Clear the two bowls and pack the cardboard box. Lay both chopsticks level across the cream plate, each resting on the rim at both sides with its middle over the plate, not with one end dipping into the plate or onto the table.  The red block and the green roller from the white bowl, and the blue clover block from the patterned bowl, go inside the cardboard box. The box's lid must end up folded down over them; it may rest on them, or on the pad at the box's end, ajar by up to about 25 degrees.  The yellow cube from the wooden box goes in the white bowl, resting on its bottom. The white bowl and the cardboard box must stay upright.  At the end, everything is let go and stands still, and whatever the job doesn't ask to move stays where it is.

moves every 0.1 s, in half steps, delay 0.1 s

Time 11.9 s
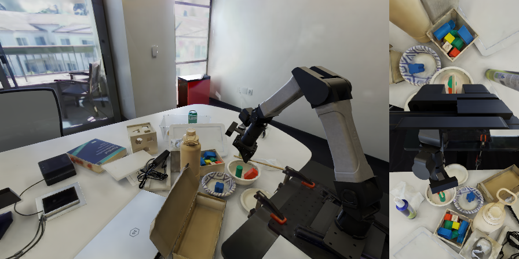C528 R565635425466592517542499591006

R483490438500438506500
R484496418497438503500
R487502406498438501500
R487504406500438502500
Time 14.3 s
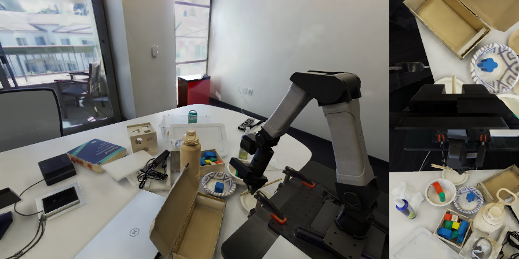C528 R563644388465592480459504591006

R497494497
R499498496
R501498494
R501498496
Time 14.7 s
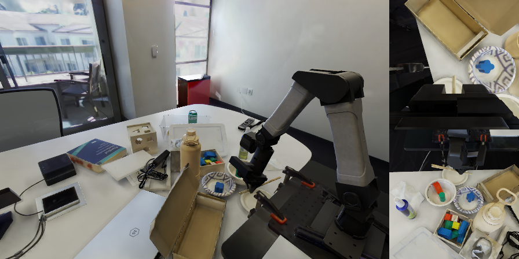C528 R562644388465591480458504591006

hold
hold
hold
hold
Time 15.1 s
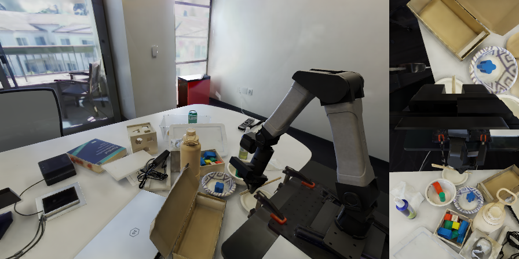C528 R563643387466592479458505591006

hold
R499516504
R499534504
R499534504
R500546500
R503548497
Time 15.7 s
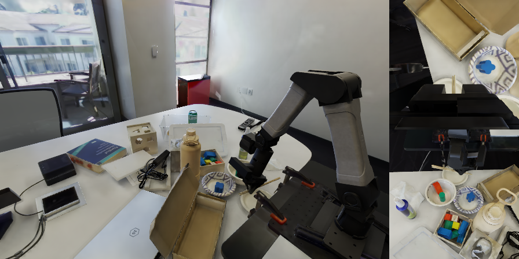C528 R562645388465591480458503591006

R503546497
R503544495
R503538497
R503538495
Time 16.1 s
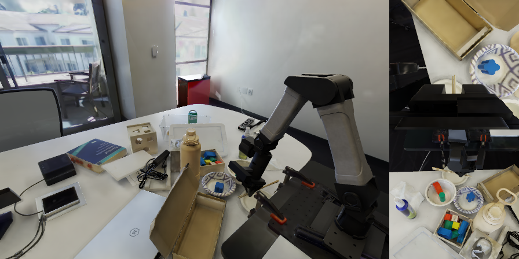C528 R562650389465591480458503591006

R506538493
R506538493
R506538493
R506532493
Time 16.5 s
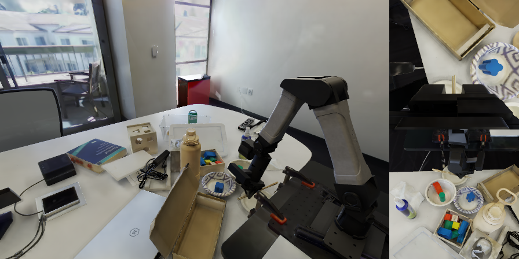C528 R562652389465591480458503591006

R506526493
R505522495
R506520493498502500522
R506518493498502500522
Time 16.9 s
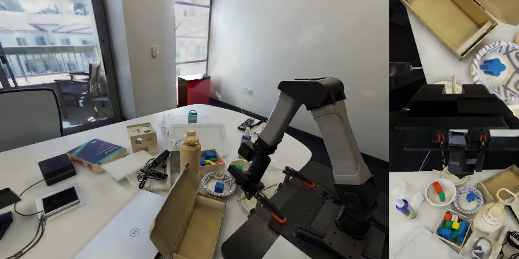C528 R562655389465591480458503591012

R503510495498502500515
R503504495
R506502493
R505502495
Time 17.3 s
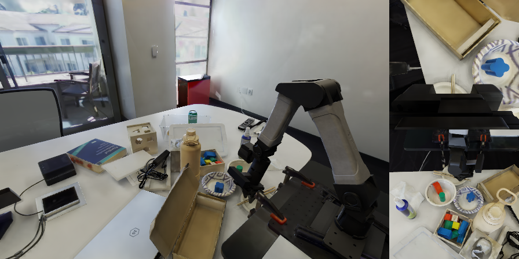C528 R562656389464591480458503591027

R503502495
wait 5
R500478502
R497454505
R496422507500506500500
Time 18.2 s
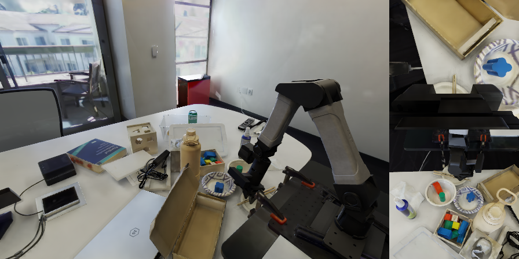C528 R563656387465591479458505591027

R490390514503514503500
R493378529505528503507
R499382535503538503507
R508416549498540500508
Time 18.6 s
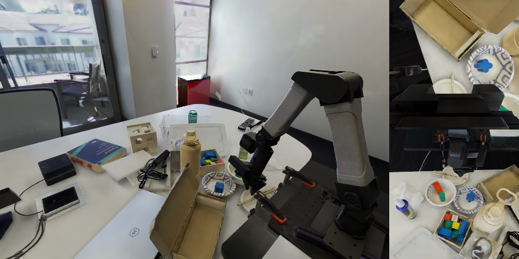C528 R562640390462591484467503594035

R513442569498540500500
R512460583500536500505
R512470585498534500500
R512480582496532499506
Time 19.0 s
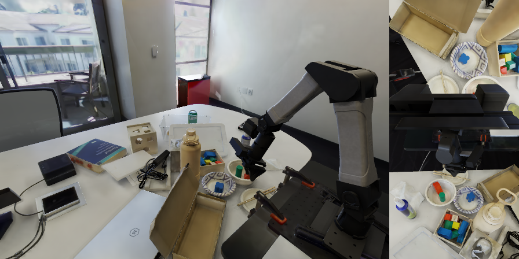C528 R563633400459591492484502599038

R513482578496530499500
R513480578496530499506
R512478575496530499500
R509482556499522498500
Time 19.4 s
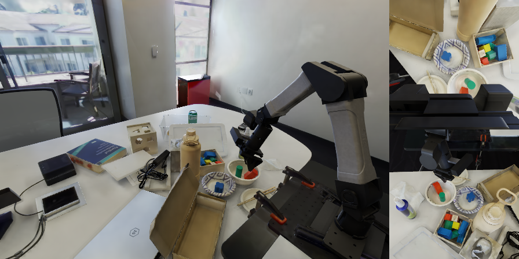C528 R564631415457590498502503600044

R509488546497520497505
R509494537497520497505
R511498540497520497500
R513498540499520498500
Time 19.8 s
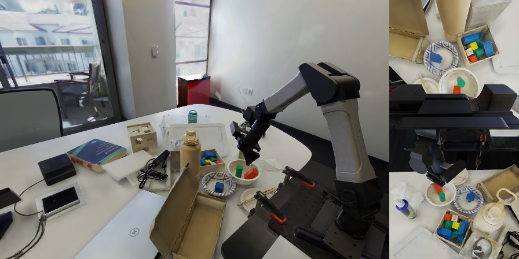C528 R564630422456590501511504599049

R511502532501514496500
R509506523501508496500
R506510516
R506512518
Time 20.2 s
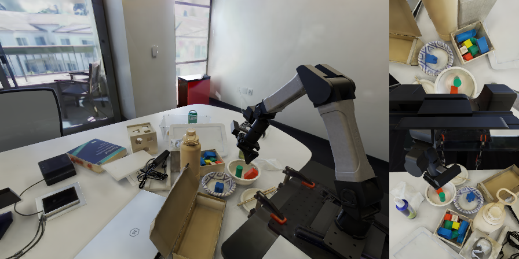C528 R565632424457590502516506599049

R505510522
R503508528507502498500
R503502530509502498500
R503496530509502498500
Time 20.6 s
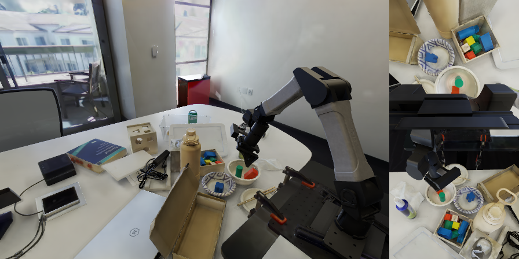C528 R565635423457590500516508598049

R503492528509502498500
R504490526509502498500
R504492526509502498500
R504492524509502498500
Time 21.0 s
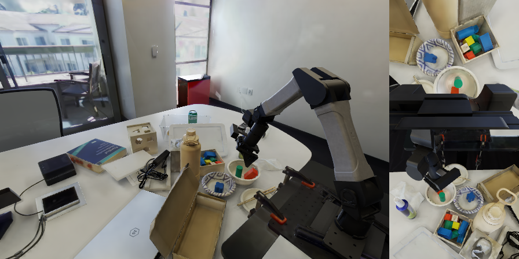C528 R565635424457590500516507598049

R503492521507502498500
R502494515
R500496506
hold
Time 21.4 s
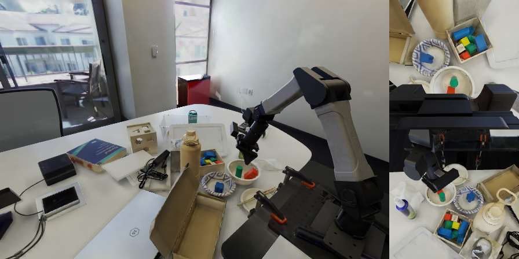C528 R566634427458591504517503598049

R501502496
R501502496
R501502496
R501502496
R501502496
R501502496
R501502496
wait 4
R492522498
R485544500
R485540502
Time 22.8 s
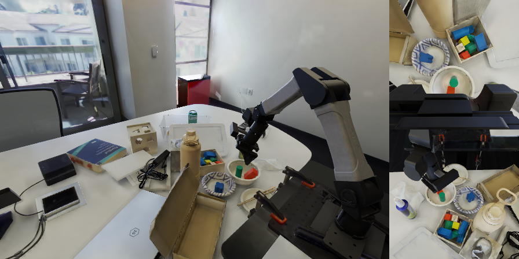C528 R566636426459591503517504598049

R482540508
R476530515507500504500
R474520520509498504500
R473520518509498504500
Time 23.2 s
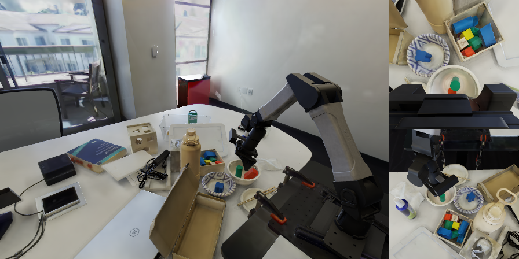C528 R566644426459591501519507598049

R473518516507498504500
R473516518507498504500
R475510516507498504500
R476508515507498504500
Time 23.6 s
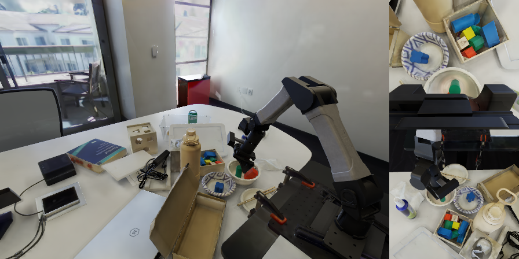C528 R564647426459591501519507598049

R476508513508498502500
R476510513508498502500
R476514513506498501500
R480510514506498501500
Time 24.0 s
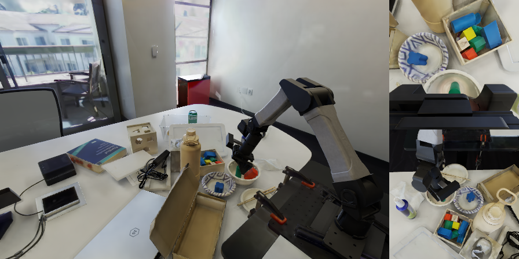C528 R563649426459591502519507598049

R482504514508498502495
R484498513508498502495
R484496513508498502490
R487496509506498501490
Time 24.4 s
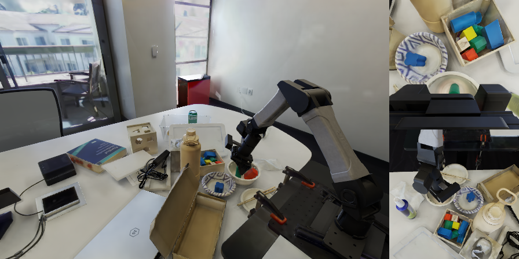C528 R562650427459591502519506598042

R487496509506498501490
R488496507506498501490
R492496506504498501490
R497496505502500500490
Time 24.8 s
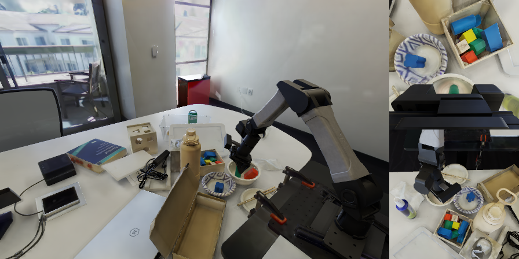C528 R561650427458591503517504598027

R501498502502500500490
R501498502500500500495
R501498502500500500495
R502498500500500500495
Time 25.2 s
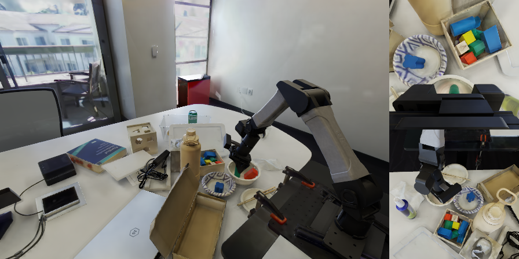C528 R560650428458591504517504598026

R502498500500500500505
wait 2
R498478508504500501500
R494460517507500504500
R495422513505500503500
R495386511504500501500
R486364497502502500500
R480364483502504500500
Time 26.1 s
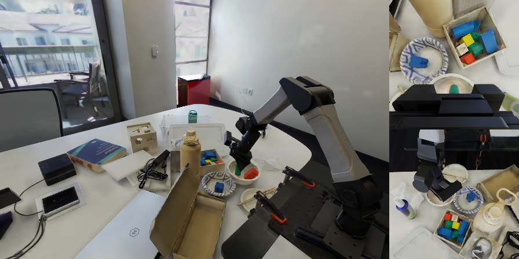C528 R560641429458591504518503598026

R471404450498510500500
R464448421494516499500
R465486401490520498500
R468504399490522498500
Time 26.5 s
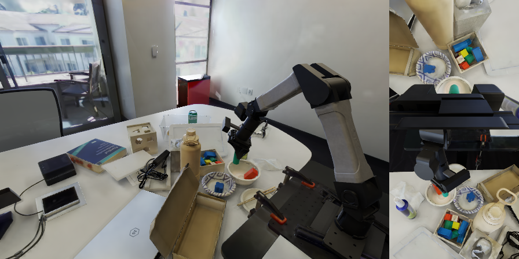C528 R555629421458591507522503598026

R466500415498524500500
R457490432505526503500
R452482438509526504500
R449482442509526506500
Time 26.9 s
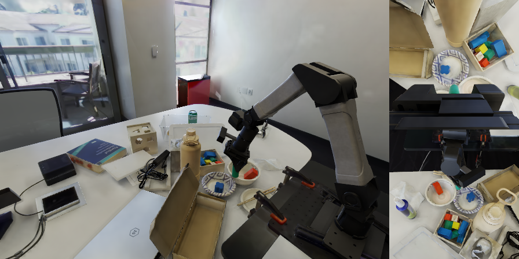C528 R550631405462592506530506595026

R452486438509526506500
R456490435507528506500
R457490433505528505500
R455490433505528505500
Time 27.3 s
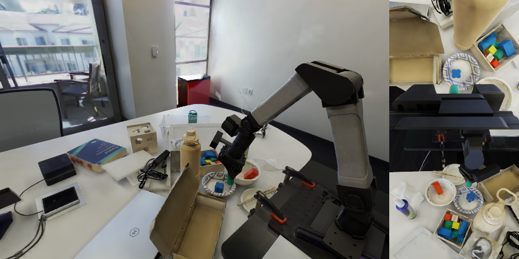C528 R543631393463592511539504592026

R455490433505528505500
R457490432505528505500
R460492430505528505500
R460492430505528505500
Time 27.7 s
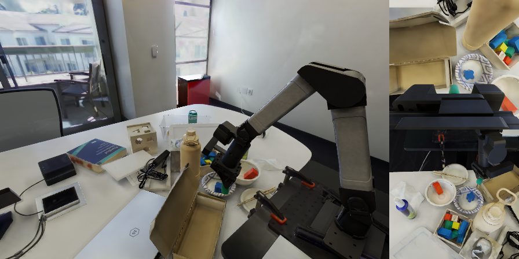C528 R536632381464592516547503588026

R460492430505530505500
R460492430505530505500
R460492430503530505500
R462494431503530505500
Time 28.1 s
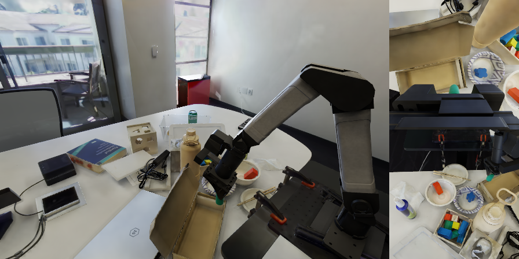C528 R529632368466592520556502583026

R462496429503530505500
R462496429501530504500
R460498428501528502500
R462502431500528502500
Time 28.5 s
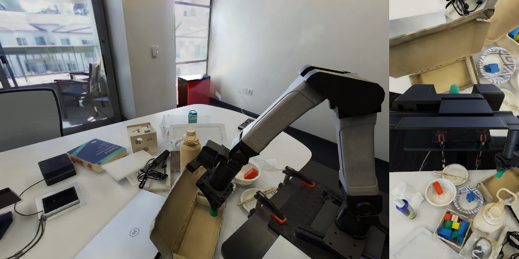C528 R522631356466591525564502577026

R466508430500530498500
R475514428499530496500
R480528433500528494500
R482540440499526496500
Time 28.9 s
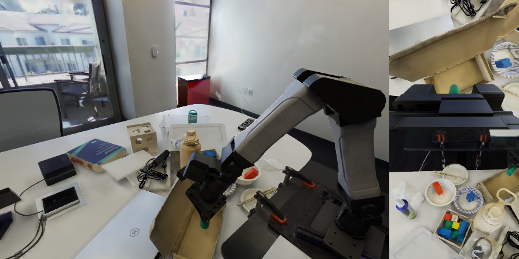C528 R514632344467590528571503571026

R495536464500520494500
R506544485501516496500
R509544498501510496500
R504548501502506499500
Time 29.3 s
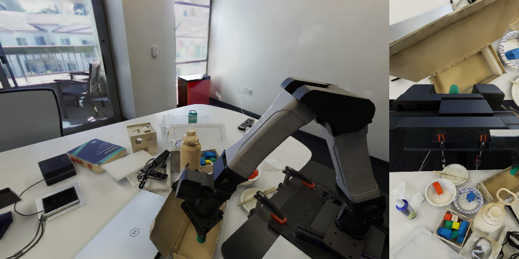C528 R513638339471591530576502565026

R504542501
R501536502
R502530500
R502530500
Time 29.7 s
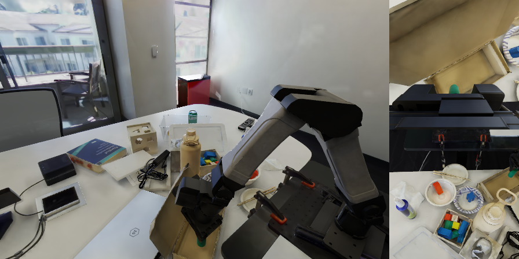C528 R513643339472591531576502565026

R506528500
R510528501
R510528501
R510528501
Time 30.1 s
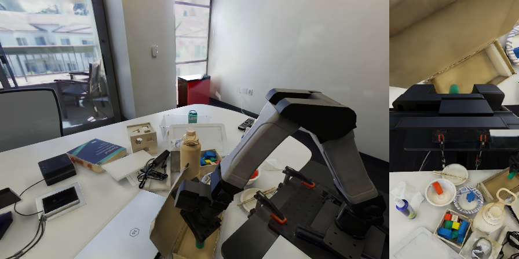C528 R512646339471590531576502564026

R513530499
R515524500
R515518500
R515514500500502498516
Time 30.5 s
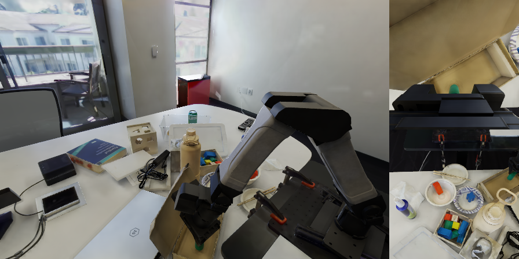C528 R512648339471590531576502564026

R515514500500502498516
R515514500499502496512
R515512500
R511508499
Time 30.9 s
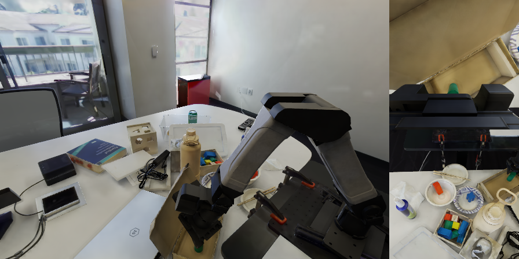C528 R513649339471591531577502564042

R506504500
R504502499
R504502499
R504502499
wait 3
R498476500
R494452500
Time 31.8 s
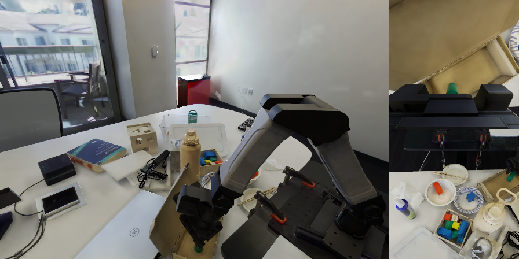C528 R514649339473591531577501564042

R495422503499496498500
R490390506498492501500
R496392524495488505500
R511412540493484504500
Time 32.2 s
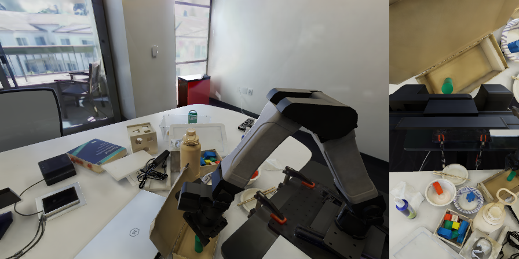C528 R517641339477592530576498565042

R535446558492482498500
R558472564492480490500
R565480560491476487500
R556474557492474492500
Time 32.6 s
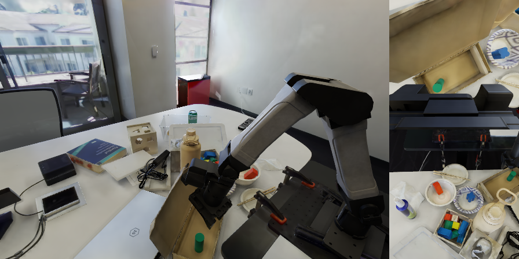C528 R525637350481595526574496567042

R545466559490474498500
R538464561492474500500
R537466565492474500500
R539470567492472498500
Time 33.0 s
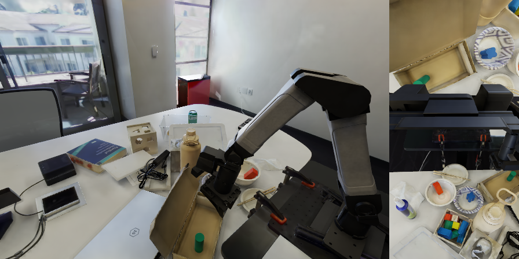C528 R534635360484597520569497572042

R541470568493472496500
R538470569493472496500
R531468574494472499500
R523466580496472501500
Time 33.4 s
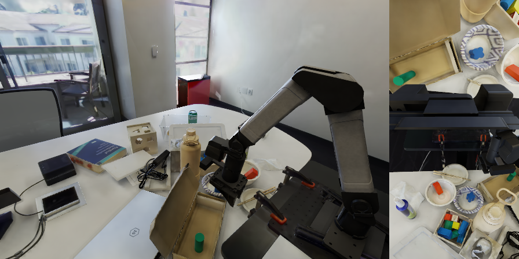C528 R544634371489599514564496577042

R522470584496472501500
R527474583494472499500
R531480580493472494500
R534486577492474492500
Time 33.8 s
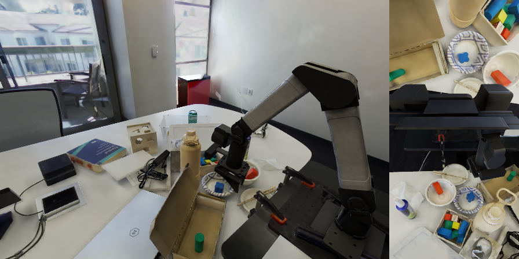C528 R549631384490599511558497582042

R537486575492474492500
R538484578492474492500
R540482578491474494500
R540482578491474494500
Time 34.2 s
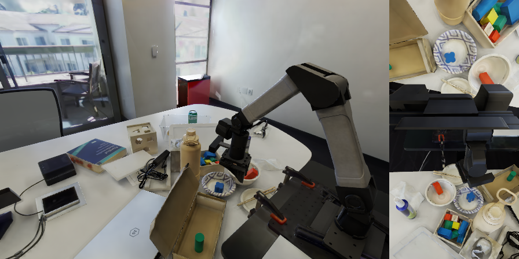C528 R556630396495600506551498586042

R540484578491474494500
R541484576492474492500
R540484578492474492500
R539484574492476492500
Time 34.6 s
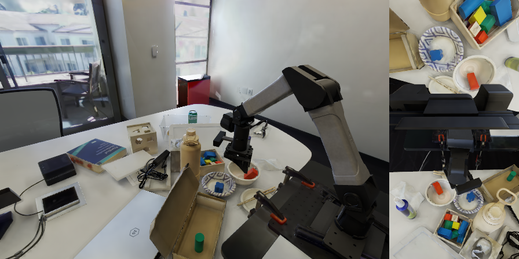C528 R563629409499600501544500590042

R530484555495480495500
R530490547496480493500
R527492540496482493500
R524496543496484493500
